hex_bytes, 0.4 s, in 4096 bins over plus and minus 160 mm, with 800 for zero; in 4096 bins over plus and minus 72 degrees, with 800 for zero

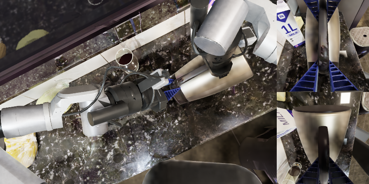R 65 785 231, 3 100 0, 39 -1 -92, 19. L -36 816 190, 75 57 34, 40 1 -92, 24. Camera 984, -18 96 20, 98 18 0

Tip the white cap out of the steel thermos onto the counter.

7978047B780183B7FDFFF7B98027F67F880A7FEFFF
